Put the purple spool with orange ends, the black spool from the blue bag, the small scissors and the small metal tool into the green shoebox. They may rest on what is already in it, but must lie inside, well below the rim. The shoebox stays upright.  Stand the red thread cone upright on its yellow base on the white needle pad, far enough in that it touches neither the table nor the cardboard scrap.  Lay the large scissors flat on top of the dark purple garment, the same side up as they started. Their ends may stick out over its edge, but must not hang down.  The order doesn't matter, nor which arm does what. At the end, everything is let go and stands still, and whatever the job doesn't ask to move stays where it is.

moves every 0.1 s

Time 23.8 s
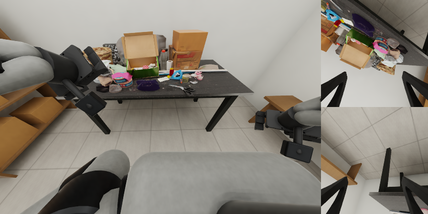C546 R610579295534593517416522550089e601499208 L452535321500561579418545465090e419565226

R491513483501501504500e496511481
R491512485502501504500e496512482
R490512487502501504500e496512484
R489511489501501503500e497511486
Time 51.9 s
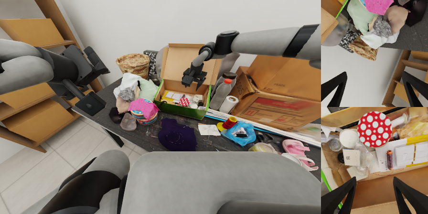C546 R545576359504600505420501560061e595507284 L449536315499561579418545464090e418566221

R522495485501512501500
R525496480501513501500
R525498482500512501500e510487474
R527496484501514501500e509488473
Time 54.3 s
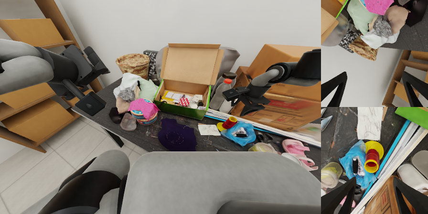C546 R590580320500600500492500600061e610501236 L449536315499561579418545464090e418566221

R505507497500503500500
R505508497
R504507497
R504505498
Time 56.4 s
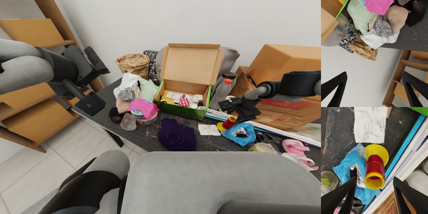C546 R591594318500600500495500600061e611503240 L449536315499561579418545464090e418566221

R501508501
R502509501
R501510500
R501510500
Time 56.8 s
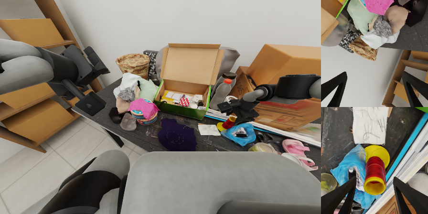C546 R591597318500600500495500600061e611504241 L449536315499561579418545464090e418566221

R501509501
R501506501500501500460
R501504500500501500460
R500502501500500500460
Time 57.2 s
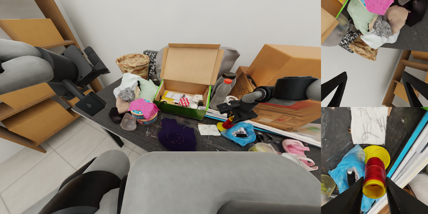C546 R591598319500600500495500600036e611504242 L449536315499561579418545464090e418566221

R500502500500500500465
R500502500500500500465
R500502500500500500465
R500502500
R500502500
R500502500
R500502500
R500502500
R500502500
R500502500
R500502500
R500501502
R500500504
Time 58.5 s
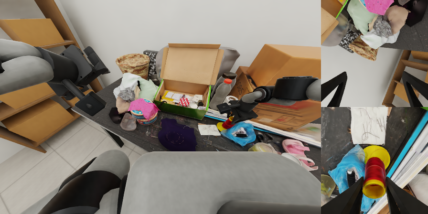C546 R591598319500600500495500600036e611504242 L449536315499561579418545464090e418566221

R500494504
R499489502
R493489504
R487490509
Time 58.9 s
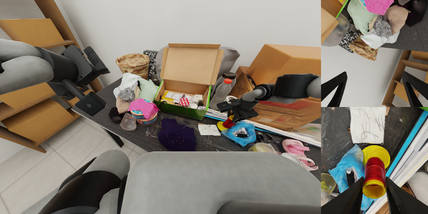C546 R591596320500600500496500600036e611503243 L449536315499561579418545464090e418566221

R481493509
R477494507
R471495499
R466495493
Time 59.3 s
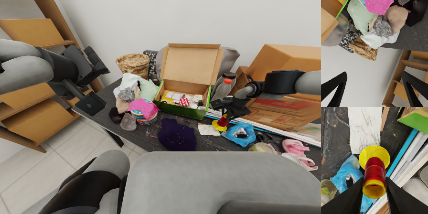C546 R582595320500600499497501600036e610503247 L449536315499561579418545464090e418566221

R471496492
R478496494
R481497493
R480498492
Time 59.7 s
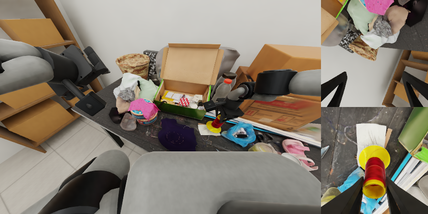C546 R573594317500600500496500600036e610502248 L449536315499561579418545464090e418566221

R484498494
R488498496
R492498498
R494501499
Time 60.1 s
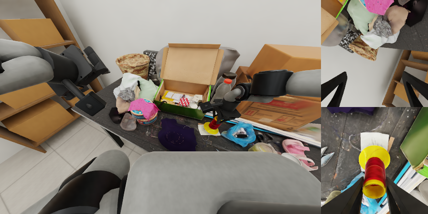C546 R570594316500600500496500600036e609502249 L449536315499561579418545464090e418566221

R494503499
R492504497
R494506497
R497508498
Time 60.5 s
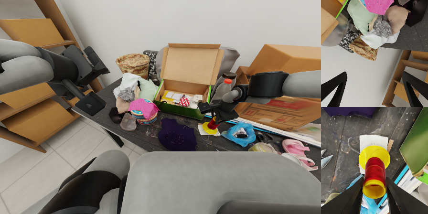C546 R568595316500600501495499600036e609502250 L449536315499561579418545464090e418566221

R498507498
R498504499
R498501499e497498502
hold
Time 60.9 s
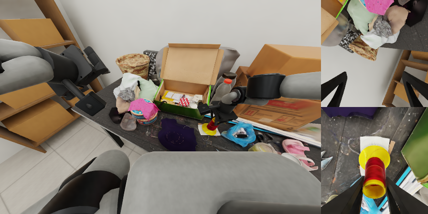C546 R568596315500600501496499600036e609502251 L449536315499561579418545464090e418566221

R499501499
hold
hold
R499501500499500500523
R499501500499500500523
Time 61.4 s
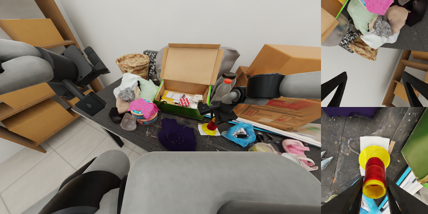C546 R568596315500600500496500600046e608502251 L449536315499561579418545464090e418566221

R499501500500500500520
hold
hold
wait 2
R500488500
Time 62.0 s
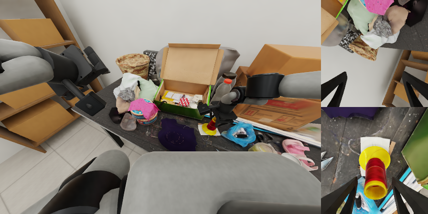C546 R568596315500600500496500600057e608501250 L449536315499561579418545464090e418566221

R501475499
R514473495500501500466
R525478493501501500466
R525486495502501500480
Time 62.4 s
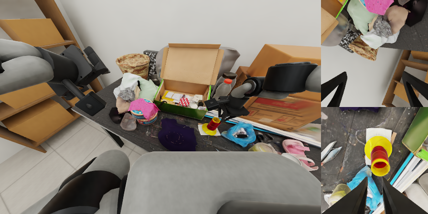C546 R572588313500600499496501600023e609500242 L449536315499561579418545464090e418566221

R527496491501502500500
R533500490
R534502490
R533502491501503499500
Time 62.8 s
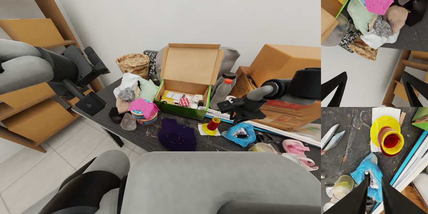C546 R584587309499600499498501600022e609503229 L449536315499561579418545464090e418566221

R534503488
R533504489
R529513491501502500500
R523521492
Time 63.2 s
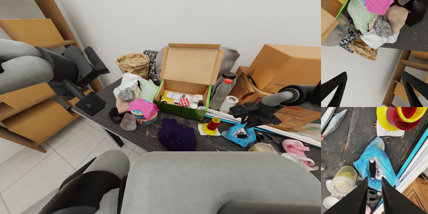C546 R596590305499600500499500600022e609505222 L449536315499561579418545464090e418566221

R520523493500502499500
R513516495
R506515499
R503516500
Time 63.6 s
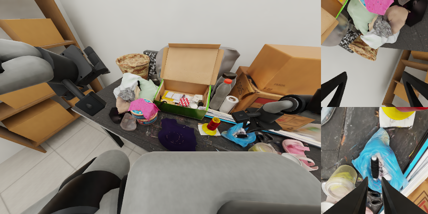C546 R600597303500600500501500600022e610506222 L449536315499561579418545464090e418566221

R503516499
R502513500
R502511500
R502511499
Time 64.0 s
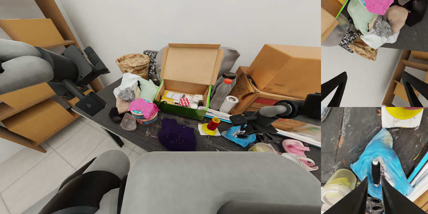C546 R600601303499600500501500600022e610506225 L449536315499561579418545464090e418566221

R503510501
R503510500
R502509500
R502506500
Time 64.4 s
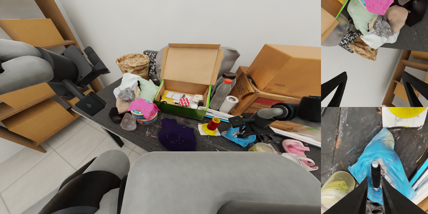C546 R600604303500600500501500600022e610505227 L449536315499561579418545464090e418566221

R502504500
R502503500
R502503500
R502502500
R502502500
R501502500
R501502500
hold
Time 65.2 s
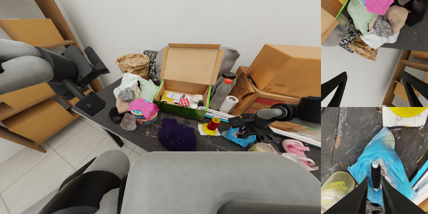C546 R600604303500600500501500600022e611505228 L449536315499561579418545464090e418566221

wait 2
R500507501
R500512501500499500500
R500511499
R499509499
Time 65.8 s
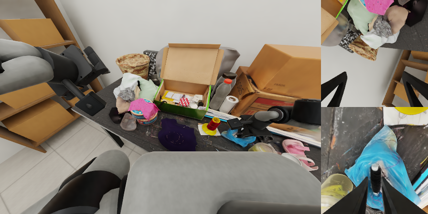C546 R601608303500600500500500600022e611505230 L449536315499561579418545464090e418566221

R499508500
R498507499
R499505499
R499506498
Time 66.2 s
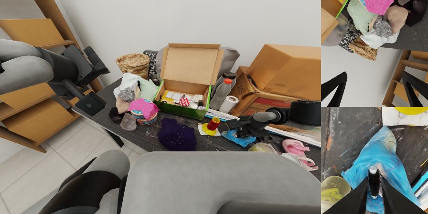C546 R601609304500600500500500600022e611505232 L449536315499561579418545464090e418566221

R499507498
R498508497
R499508497
R499509497
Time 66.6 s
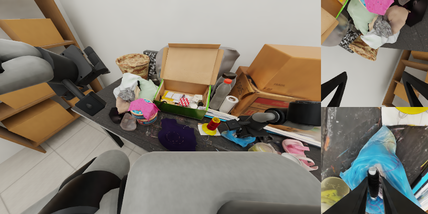C546 R601610304501600501499499600022e611505233 L449536315499561579418545464090e418566221

R499509496
R499508496
R499507496
R499507496
R499507496
R499507496
R499507496
R499507496
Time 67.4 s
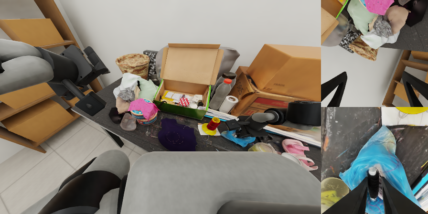C546 R601610304501600501499499600023e611505233 L449536315499561579418545464090e418566221

R499507496499501501477
R499507496499501501477
R499504495500500501484e501502503
R499504495500500501484
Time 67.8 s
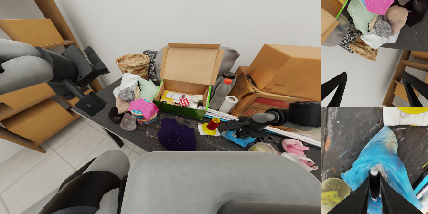C546 R601610304500600501499499600017e611505233 L449536315499561579418545464090e418566221

R500504496499501501484e501502504
R499504496e502503505
R499504496
R499504496
R499504496
R499504495
R499504496
R499504496e502503504
R499504496
R500500498
R500496501
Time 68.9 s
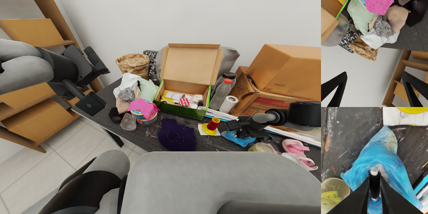C546 R601610304500600501500499600017e611505232 L449536315499561579418545464090e418566221

R499492501
R498490500
R496486501
R494483502
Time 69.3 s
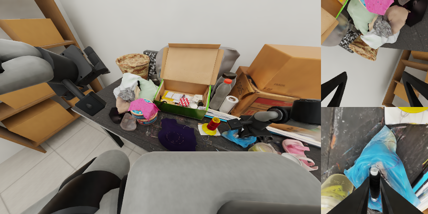C546 R601607303500600498500502600017e611505230 L449536315499561579418545464090e418566221

R493474502
R494466502
R493454508502498500490
R490448511502496500490
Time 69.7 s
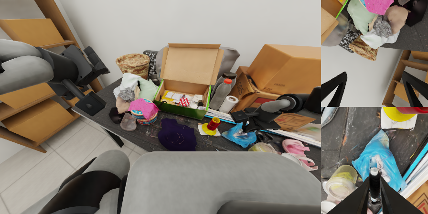C546 R599593304501600498499502600017e609505224 L449536315499561579418545464090e418566221

R483460519502491500490
R476477523500487501490
R475487521498486501490
R477488523499487501490
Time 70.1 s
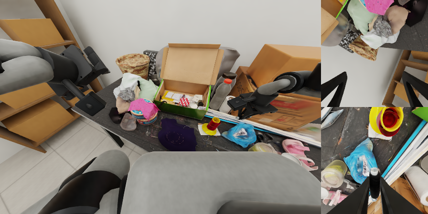C546 R591583314500600501483500599017e609502229 L449536315499561579418545464090e418566221

R476489523499487501490
R475489523499486501490e503498528
R474490523499486501490e502499529
R476496521498486500490
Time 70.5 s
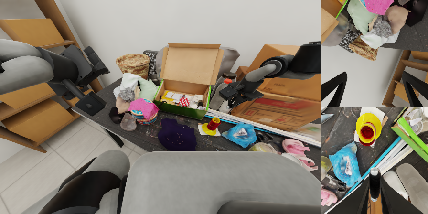C546 R582577325500600502465498594017e609500241 L449536315499561579418545464090e418566221

R476497520497486500490
R474493525499486500490
R473494525499486500490
R474498523498486500490
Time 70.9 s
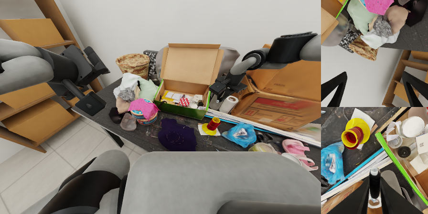C546 R574575334500600501450499587017e607499252 L449536315499561579418545464090e418566221

R474499524499486500490
R474500525499486500490
R475500524499486500490
R475501524499486500490
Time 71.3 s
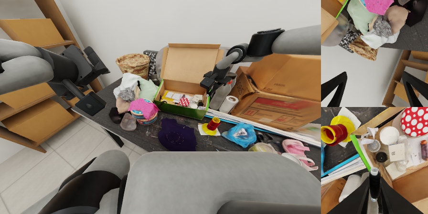C546 R564574345500600501435499576017e604501266 L449536315499561579418545464090e418566221

R475501525499486500490
R474501524499486500490
R474503524499485499490
R474504525499485499490
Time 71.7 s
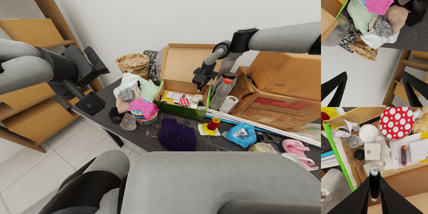C546 R554574357500600501420500560017e598506280 L449536315499561579418545464090e418566221

R476505522499486500490
R479514518499488500490
R482523517499490500490
R485523511499493500490
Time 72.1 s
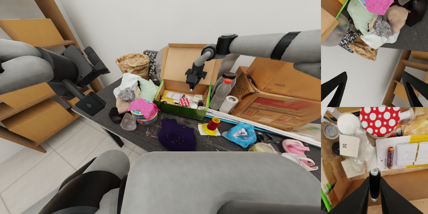C546 R546580365501600500412501548017e592512291 L449536315499561579418545464090e418566221

R490526505499496500490
R495527503e494509507
R498528501e496509505
R499523499
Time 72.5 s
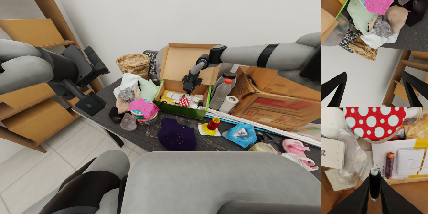C546 R545590366500600500411501546017e589517294 L449536315499561579418545464090e418566221

R497514500
R498511500
R499512500
R500512500
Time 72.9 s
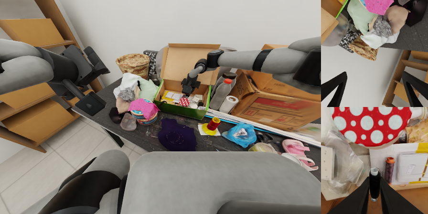C546 R544594366500600500411500545017e589518295 L449536315499561579418545464090e418566221

R500510500
R500508500
R500508500
R500509500
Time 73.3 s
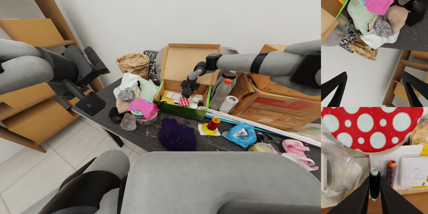C546 R544598366500600500411500545017e589520295 L449536315499561579418545464090e418566221

R500508500
R500505500
R500502500
hold
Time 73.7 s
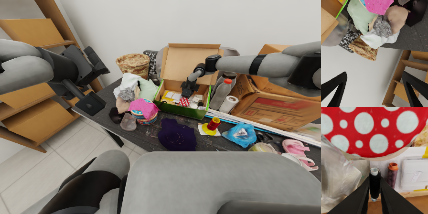C546 R544600366500600500411500545017e589521296 L449536315499561579418545464090e418566221

hold
R500501501500500500514
R500500501500500500509
R500500500500500500507
hold
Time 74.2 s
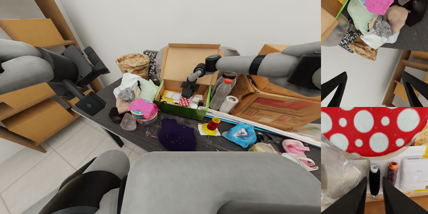C546 R544600366500600500411500545026e589521296 L449536315499561579418545464090e418566221

hold
hold
R500486500
R500472500
R501454500
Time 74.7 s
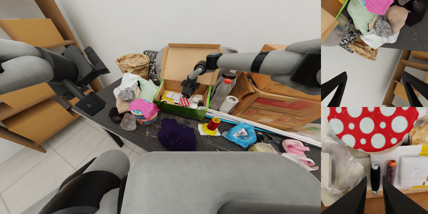C546 R544594366500600498411501546026e589518294 L449536315499561579418545464090e418566221

R501441500
R510447489502498500540
R519457477502496500540
R526477471501496499540
